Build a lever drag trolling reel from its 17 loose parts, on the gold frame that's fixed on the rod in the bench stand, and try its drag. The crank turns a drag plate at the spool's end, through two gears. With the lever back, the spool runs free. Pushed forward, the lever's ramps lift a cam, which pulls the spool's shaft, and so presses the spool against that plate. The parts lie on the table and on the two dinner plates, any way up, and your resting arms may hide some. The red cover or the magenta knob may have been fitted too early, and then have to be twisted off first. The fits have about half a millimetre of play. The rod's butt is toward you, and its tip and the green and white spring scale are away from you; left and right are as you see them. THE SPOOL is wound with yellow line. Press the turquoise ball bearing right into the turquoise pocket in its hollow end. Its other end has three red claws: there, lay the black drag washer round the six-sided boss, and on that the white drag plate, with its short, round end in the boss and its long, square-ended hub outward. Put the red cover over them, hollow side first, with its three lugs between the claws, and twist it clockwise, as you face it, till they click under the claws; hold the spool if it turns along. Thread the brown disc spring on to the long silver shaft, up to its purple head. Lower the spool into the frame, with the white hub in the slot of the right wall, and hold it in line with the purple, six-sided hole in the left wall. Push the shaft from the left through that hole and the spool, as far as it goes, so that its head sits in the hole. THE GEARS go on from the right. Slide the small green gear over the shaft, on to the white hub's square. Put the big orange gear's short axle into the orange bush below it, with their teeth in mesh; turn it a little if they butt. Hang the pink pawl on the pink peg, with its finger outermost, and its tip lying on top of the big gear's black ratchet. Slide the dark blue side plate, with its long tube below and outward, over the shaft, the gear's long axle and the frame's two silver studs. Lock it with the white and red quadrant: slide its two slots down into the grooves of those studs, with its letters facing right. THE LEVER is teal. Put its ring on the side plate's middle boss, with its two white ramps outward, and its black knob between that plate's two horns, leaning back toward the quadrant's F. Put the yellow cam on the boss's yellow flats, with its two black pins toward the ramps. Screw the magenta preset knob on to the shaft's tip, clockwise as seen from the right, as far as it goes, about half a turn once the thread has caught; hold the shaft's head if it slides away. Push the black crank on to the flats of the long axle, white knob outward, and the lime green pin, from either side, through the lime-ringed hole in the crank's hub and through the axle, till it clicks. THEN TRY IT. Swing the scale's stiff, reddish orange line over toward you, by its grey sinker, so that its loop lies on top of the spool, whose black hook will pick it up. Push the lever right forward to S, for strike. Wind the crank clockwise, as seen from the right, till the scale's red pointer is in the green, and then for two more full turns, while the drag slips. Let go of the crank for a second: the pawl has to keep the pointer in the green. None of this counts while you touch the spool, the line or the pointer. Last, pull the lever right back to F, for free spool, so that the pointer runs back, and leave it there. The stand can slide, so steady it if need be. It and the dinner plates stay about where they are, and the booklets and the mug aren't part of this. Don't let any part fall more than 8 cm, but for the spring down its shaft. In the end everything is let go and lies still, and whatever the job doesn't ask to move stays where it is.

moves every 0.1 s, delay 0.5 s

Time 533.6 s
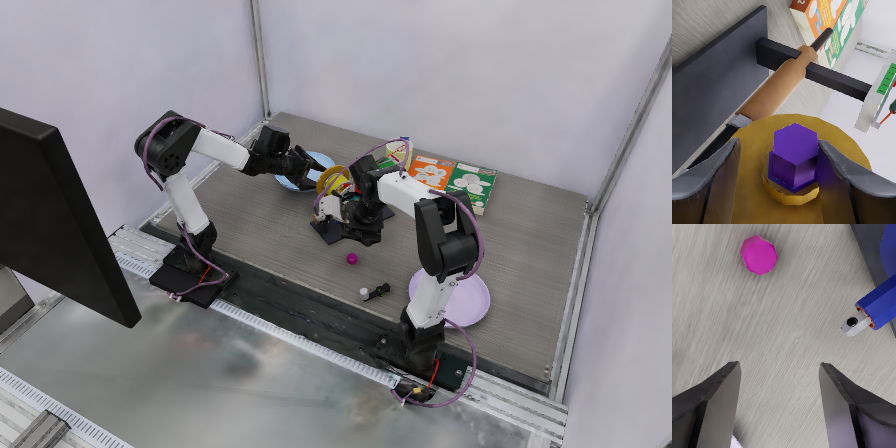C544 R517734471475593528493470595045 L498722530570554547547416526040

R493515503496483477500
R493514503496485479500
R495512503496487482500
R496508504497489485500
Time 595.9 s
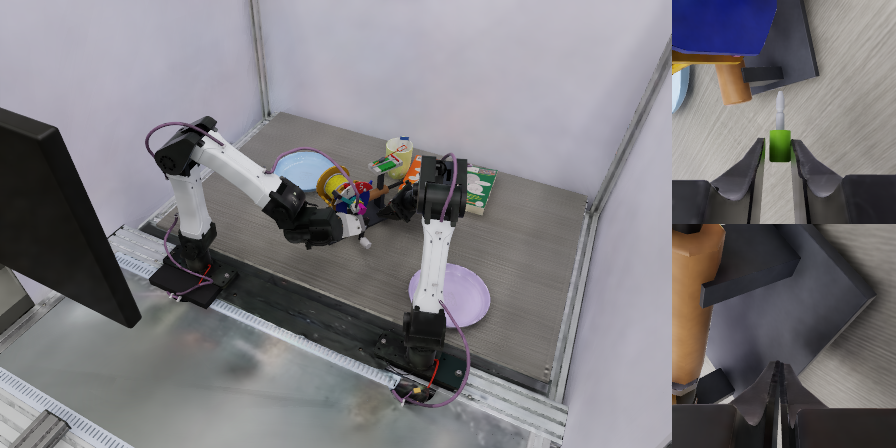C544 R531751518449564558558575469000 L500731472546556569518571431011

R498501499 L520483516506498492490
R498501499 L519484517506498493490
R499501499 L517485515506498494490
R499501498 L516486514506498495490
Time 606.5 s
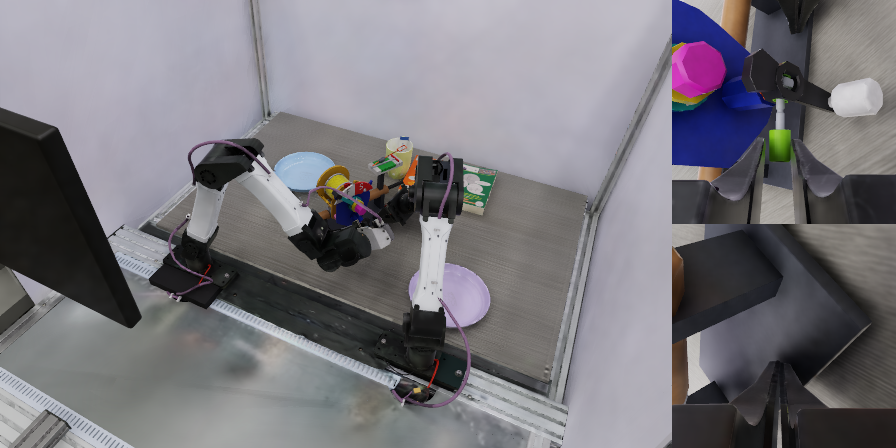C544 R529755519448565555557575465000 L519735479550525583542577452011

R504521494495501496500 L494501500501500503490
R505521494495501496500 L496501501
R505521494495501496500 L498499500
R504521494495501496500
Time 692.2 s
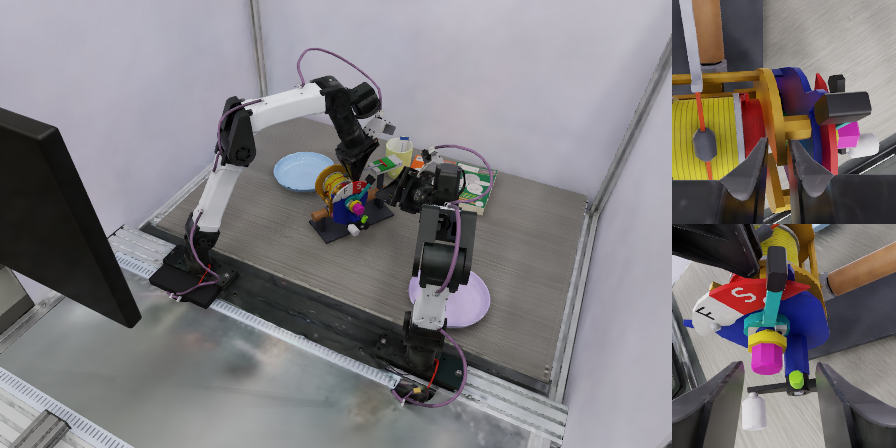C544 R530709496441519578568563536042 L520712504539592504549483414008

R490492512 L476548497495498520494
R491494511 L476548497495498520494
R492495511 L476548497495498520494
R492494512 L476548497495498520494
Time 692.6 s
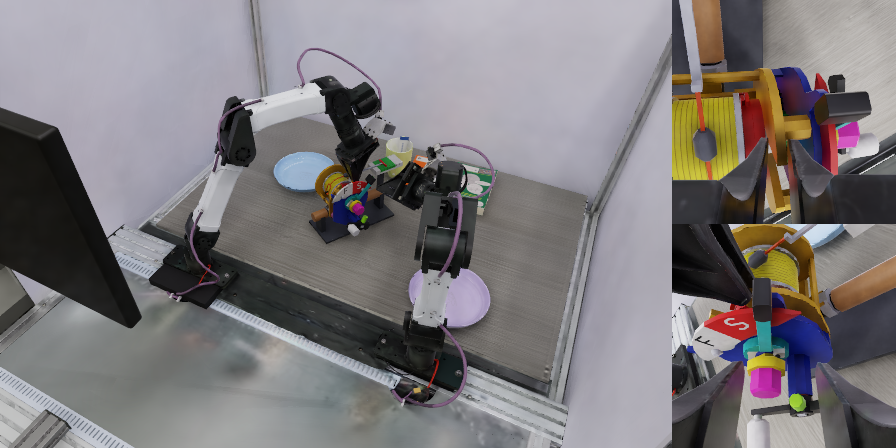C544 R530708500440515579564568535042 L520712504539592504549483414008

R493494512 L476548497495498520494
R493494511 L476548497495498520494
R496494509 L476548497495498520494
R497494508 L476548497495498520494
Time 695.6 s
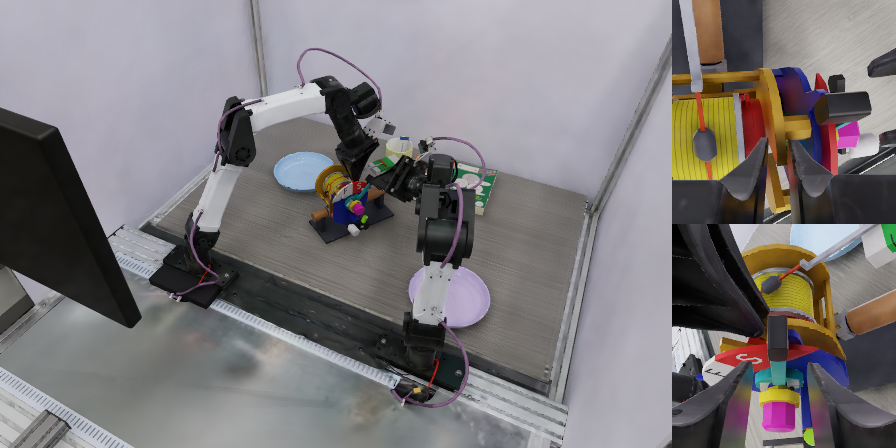C544 R525707504438515577562570536031 L520712504539592504549483414008

R499496507 L476548497495498520494
R499495507 L476548497495498520494
R500495505 L476548497495498520494
R500496504 L476548497495498520494
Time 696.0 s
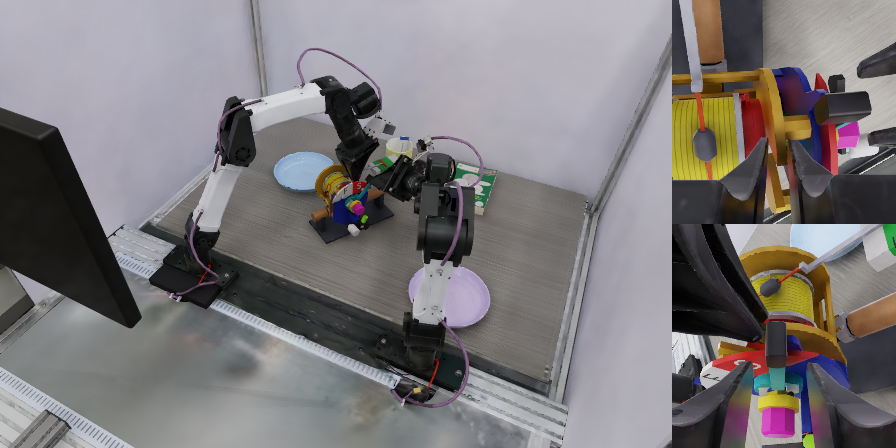C544 R524707505438515577562570536031 L520712504539592504549483414008

R501495503 L476548497495498520494
R501495503 L476548497495498520494
R501495503 L476548497495498520494
R501496503 L476548497495498520494
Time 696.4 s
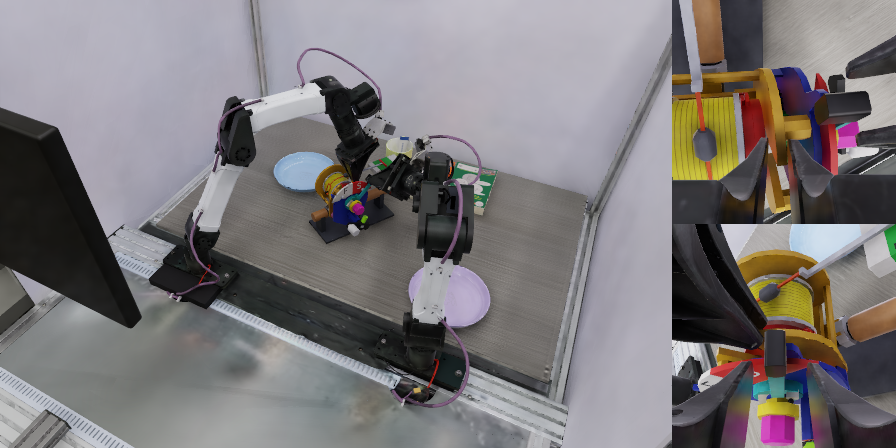C544 R523707507438515577562570536031 L520712504539592504549483414008

R500497502 L476548497495498520494
R500498501 L476548497495498520494
L476548497495498520494
L476548497495498520494
L476548497495498520494
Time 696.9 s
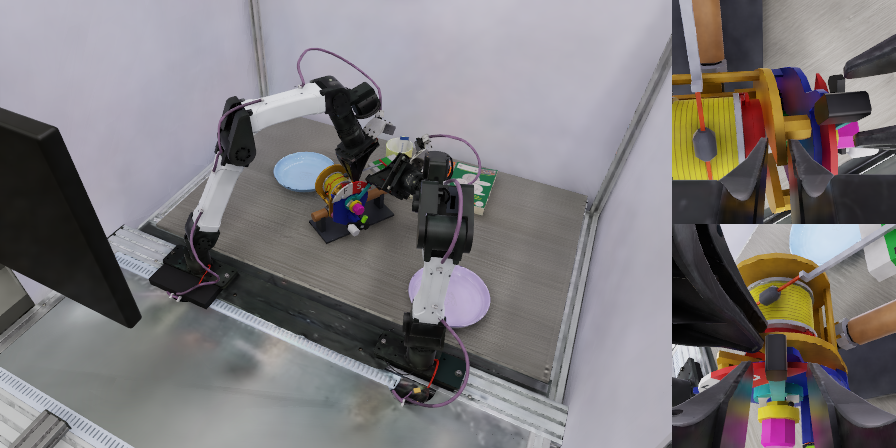C544 R523707507439515578562570536031 L520712504539592504549483414008

L476548497495498520494
L476548497495498520494
R500500500501500500469 L476548497495498520494
R500500500500500500469 L476548497495498520494
R500500500500500500480 L476548497495498520494
R500501500500500500490 L476548497495498520494
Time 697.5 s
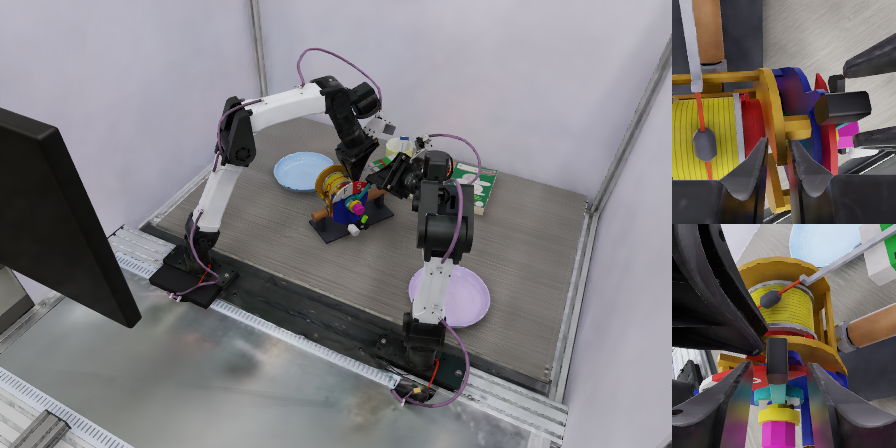C544 R523706507439514578562570536031 L520712504539592504549483414008

R500501500500500500490 L476548497495498520494
R500501500500500500490 L476548497495498520494
L476548497495498520494
L476548497495498520494
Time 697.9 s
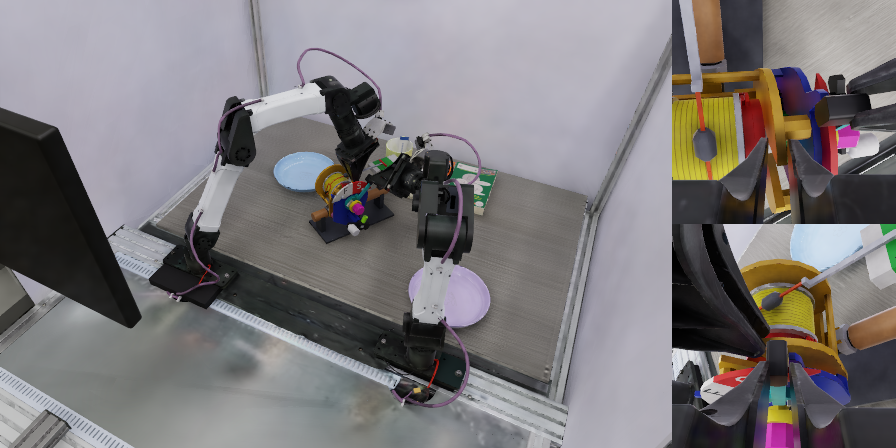C544 R524706508439514578562569536011 L520712504539592504549483414008

L476548497495498520494
L476548497495498520494
R499500499502500496490 L476548497495498520494
R498500498503501491490 L476548497495498520494
R498499498505502488490 L476548497495498520494
R497499497507502484490 L476548497495498520494
R495497496509502480490 L476548497495498520494
R493495495511502476490 L476548497495498520494
R491494493513503474490 L476548497495498520494
R490494493513503472490 L476548497495498520494
R490495492514503472490 L476548497495498520494
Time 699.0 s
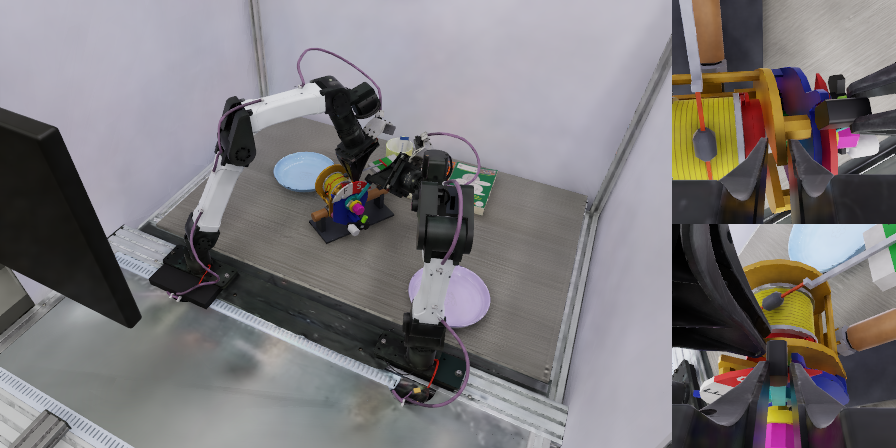C544 R523706507439514578565566538012 L520712504539592504549483414008

R490495492514502472490 L476548497495498520494
R490496492515502472490 L476548497495498520494
R490496492515502473490 L476548497495498520494
R490497492516502473490 L476548497495498520494
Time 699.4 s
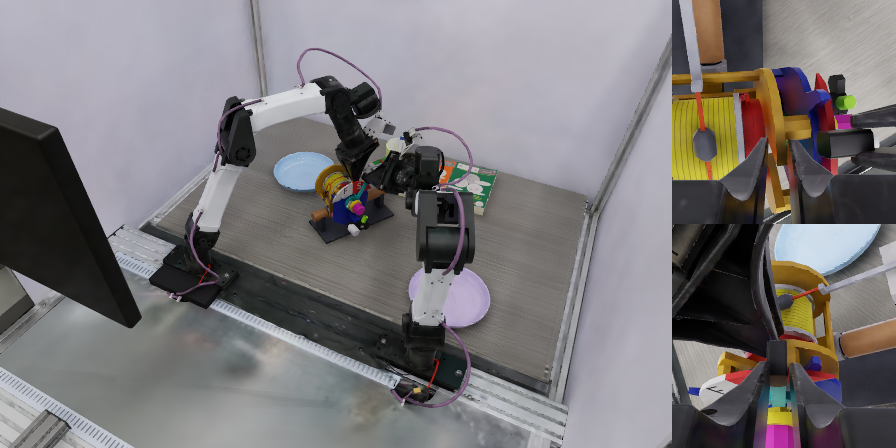C544 R519703506443517581577547544011 L520712504539592504549483414008

R490498491516503473490 L476548497495498520494
R491499491516503473490 L476548497495498520494
R491499491516503473490 L476548497495498520494
R492500491516502474490 L476548497495498520494
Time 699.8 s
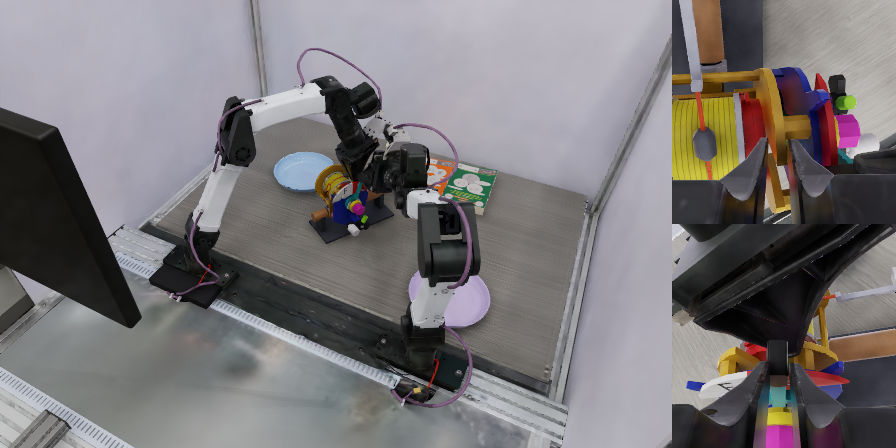C544 R515701503448520583585523548011 L520712504539592504549483414008

R492500491516502474490 L476548497495498520494
R492500491517502475490 L476548497495498520494
R493501491517502475490 L476548497495498520494
R493501492517502475490 L476548497495498520494
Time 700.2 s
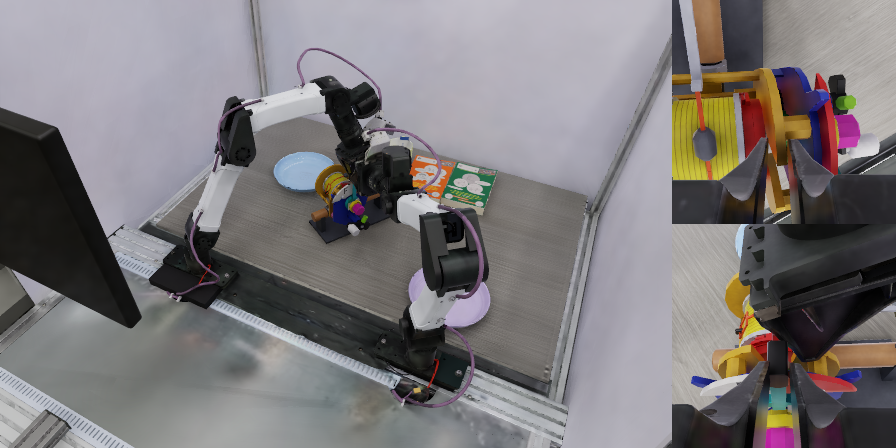C544 R510700501452521585587500549011 L520712504539592504549483414008

R493501492517502475490 L476548497495498520494
R493502492517503476490 L476548497495498520494
R494502493518503476490 L476548497495498520494
R495503494515502480490 L476548497495498520494
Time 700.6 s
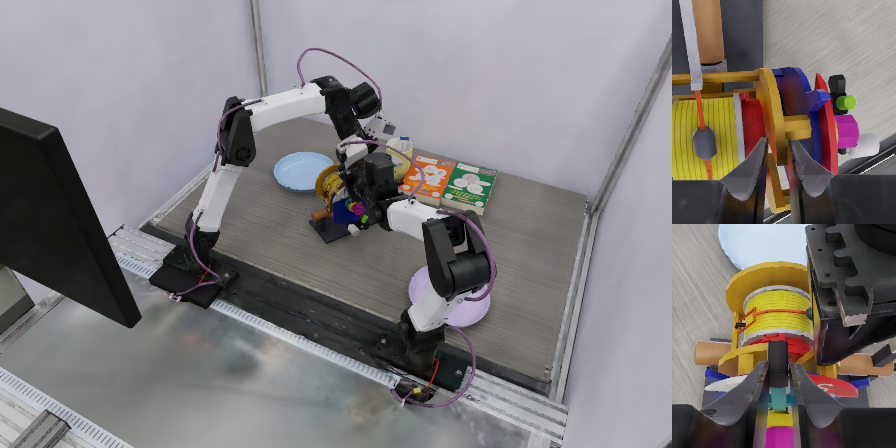C544 R504701498457520588583470547012 L520712504539592504549483414008

R497503495511501485490 L476548497495498520494
R499502496508501489490 L476548497495498520494
R499503496507500491490 L476548497495498520494
R499504496506500492490 L476548497495498520494
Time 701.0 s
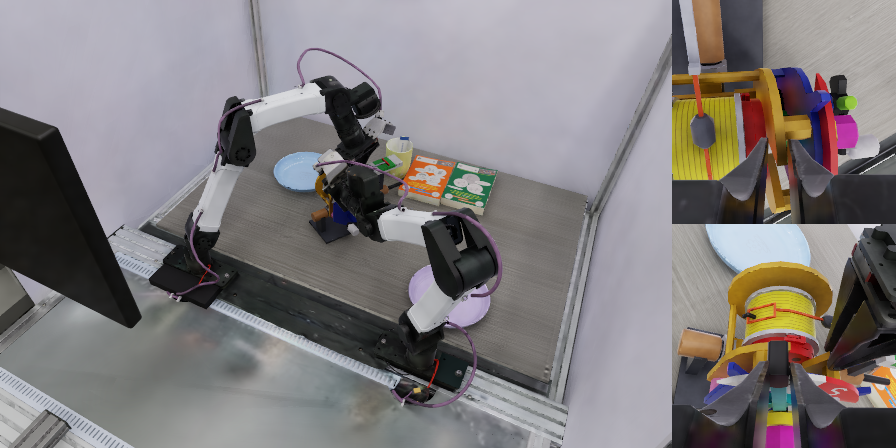C544 R500704495461518590573446543012 L520712504539592504549483414008

R499503496505500493490 L476548497495498520494
R499504496505500493490 L476548497495498520494
R498506495505500492490 L476548497495498520494
R499505496504500493490 L476548497495498520494
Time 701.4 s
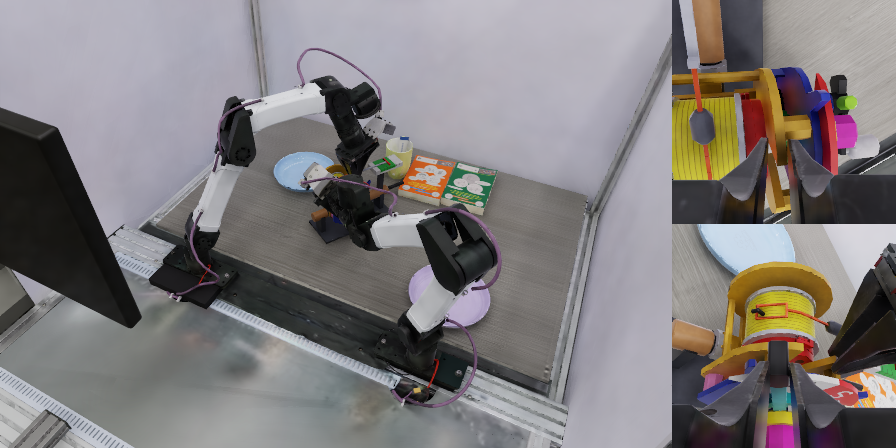C544 R498706494462516591565435539011 L520712504539592504549483414008

R500504497503499495490 L476548497495498520494
R501503497502499497490 L476548497495498520494
R501502497502499498490 L476548497495498520494
R501502497501499497490 L476548497495498520494
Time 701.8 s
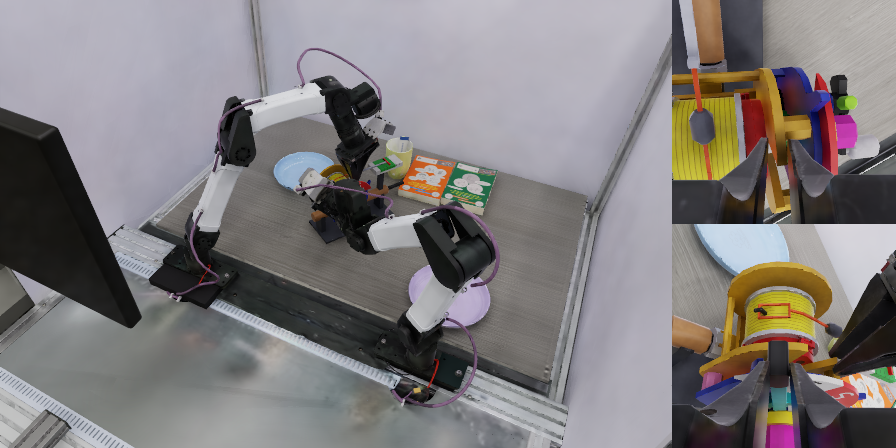C544 R497707493463515592561430536012 L520712504539592504549483414008

R501502497501499497490 L476548497495498520494
R501502498 L476548497495498520494
R501502498 L476548497495498520494
R501502498 L476548497495498520494
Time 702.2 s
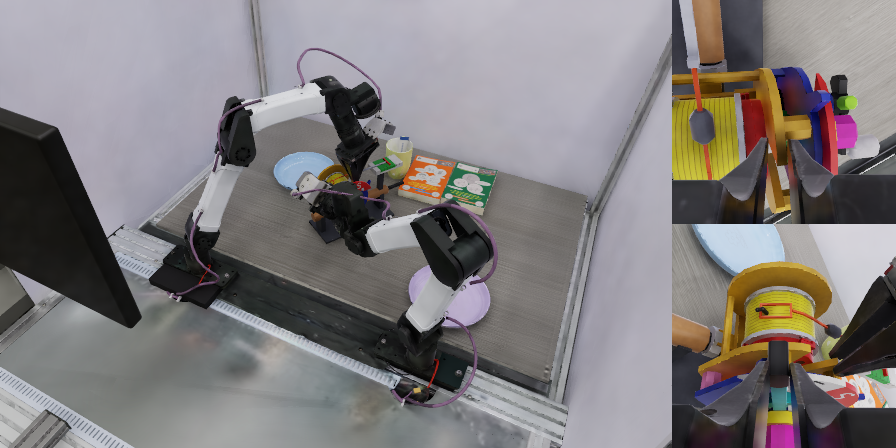C544 R496707493464515592560428535011 L520712504539592504549483414008

R501502498 L476548497495498520494
R501502498 L476548497495498520494
R501502498 L476548497495498520494
R501502498 L476548497495498520494
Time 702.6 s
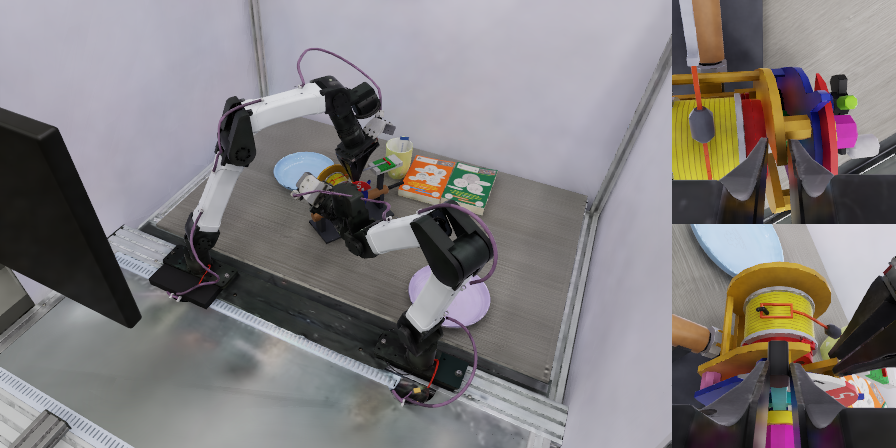C544 R497707493464514592560427534011 L520712504539592504549483414008

R501502499 L476548497495498520494
R501502499 L476548497495498520494
R500502499 L476548497495498520494
R500502499 L476548497495498520494
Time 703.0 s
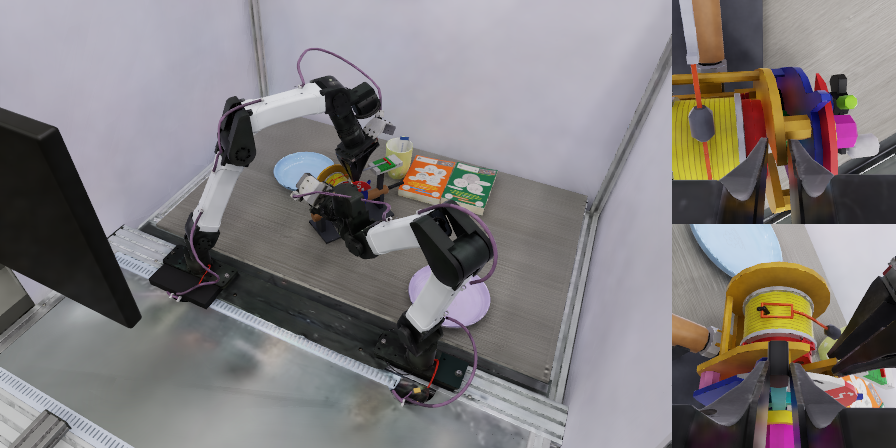C544 R497707493464514592559427534011 L520712504539592504549483414008

R500502499 L476548497495498520494
R500502499 L476548497495498520494
R500502500 L476548497495498520494
R499502501 L476548497495498520494
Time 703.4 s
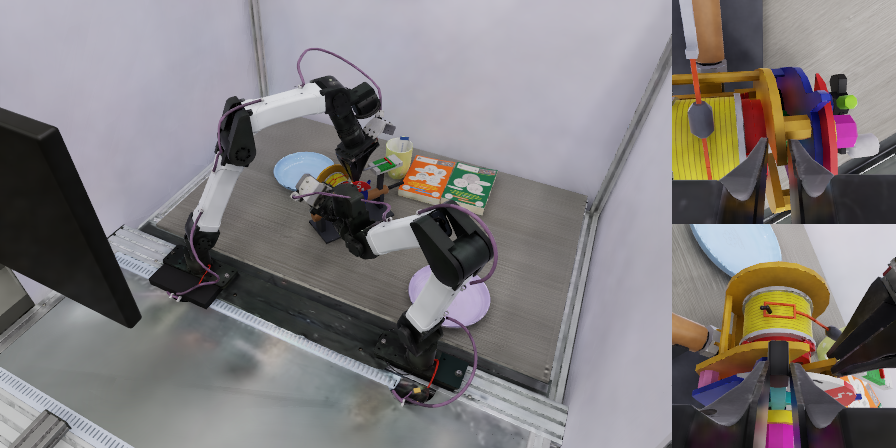C544 R497707493463514592558426534011 L520712504539592504549483414008

R499502502 L476548497495498520494
R498502503 L476548497495498520494
R498502503 L476548497495498520494
R498502503 L476548497495498520494
R498502503 L476548497495498520494
R498502503 L476548497495498520494
R498501503 L476548497495498520494
R498502503 L476548497495498520494
R498501502 L476548497495498520494
R498501502 L476548497495498520494
R499501502 L476548497495498520494
R499501502 L476548497495498520494
R500501502 L476548497495498520494
R500501502 L476548497495498520494
R500501502500500501518 L476548497495498520494
R500501502500500501518 L476548497495498520494
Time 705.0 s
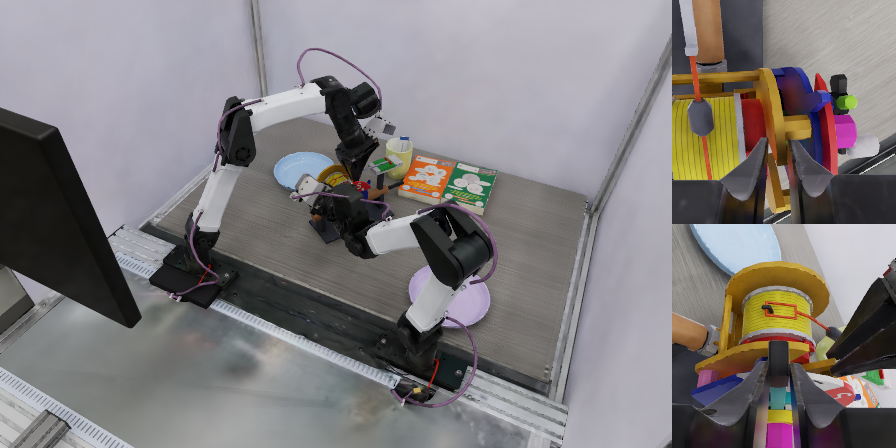C544 R497707493464514592557425534011 L520712504539592504549483414008

R500501502500500501516 L476548497495498520494
R500496501501501503500 L476548497495498520494
R501492501502501504500 L476548497495498520494
R501492501502501504500 L476548497495498520494
R500492501502501504500 L476548497495498520494
R500492501502501504500 L476548497495498520494
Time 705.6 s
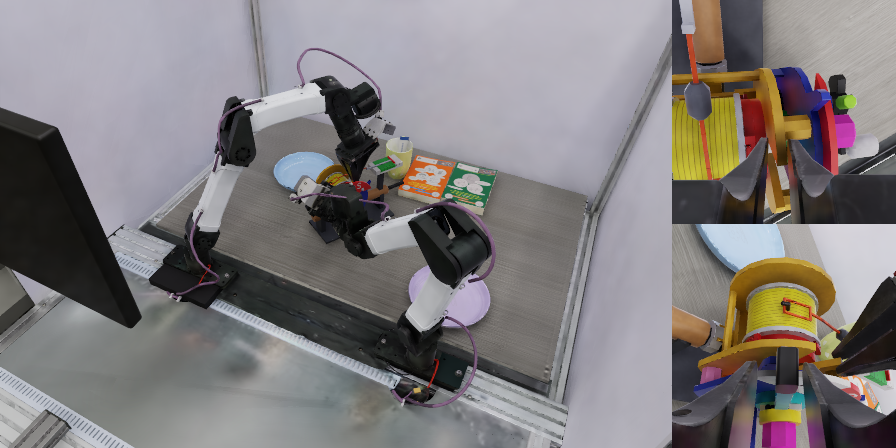C544 R496710493464517592555424536028 L520712504539592504549483414008

R500492501501501504500 L476548497495498520494
R500493501501500504500 L476548497495498520494
R500493501501500503500 L476548497495498520494
R500493501 L476548497495498520494
R500494500 L476548497495498520494
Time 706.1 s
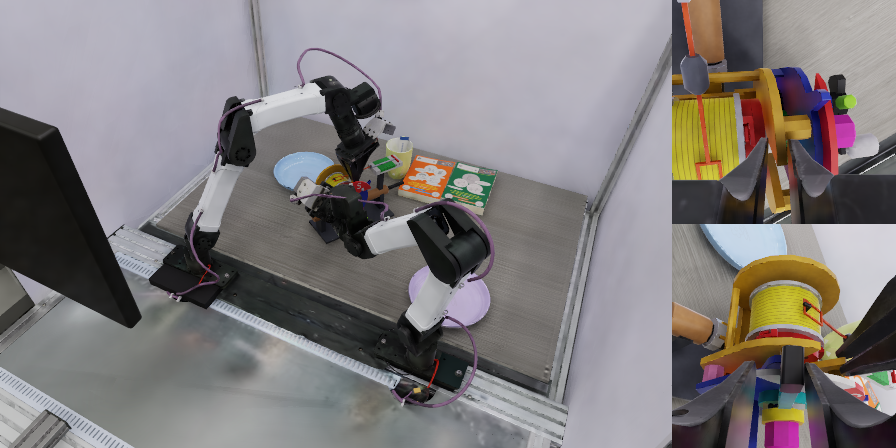C544 R496710493464517592555424536028 L520712504539592504549483414008

R500495500 L476548497495498520494
R501497500 L476548497495498520494
L476548497495498520494
L476548497495498520494
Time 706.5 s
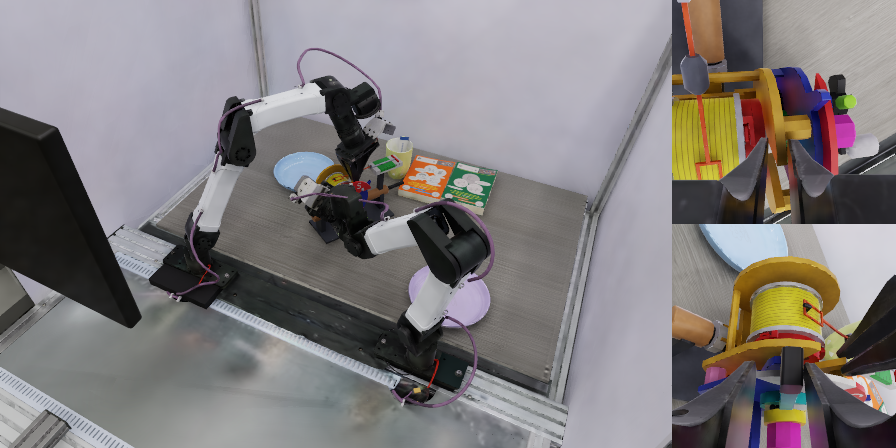C544 R496709493464516592557426535028 L520712504539592504549483414008

L476548497495498520494
L476548497495498520494
R500502500 L480540498496498517494
R500502500 L484532498497499513494
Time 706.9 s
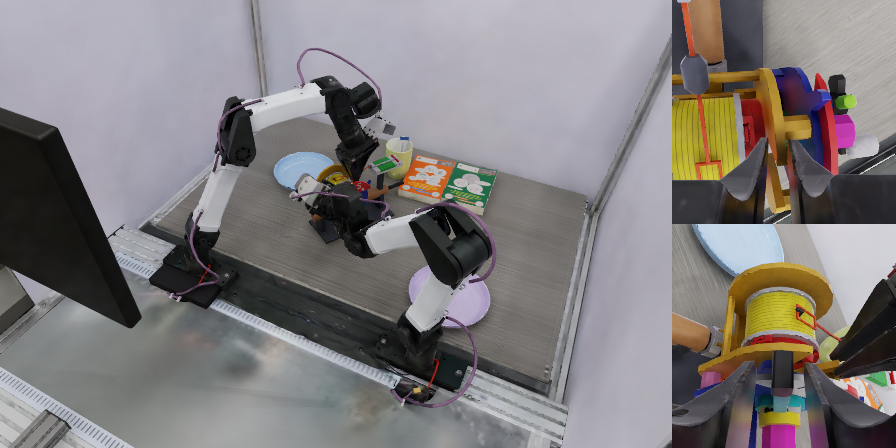C544 R496707493464514592558426534028 L520712504539592504549483414008

L488524499497499510494
L492516499498499507494
L495509500499500504494
L499501500500500500494
hold
hold
L499502500
L499502500
L498502500
L498502500
L498502500
L498502499
L498502500
L498502500
L498502499
L498502500
L498502500
L498502499
L498502500
L498502500
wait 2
L499502500500500501514
L499502500499500501514
L499502500499500501512
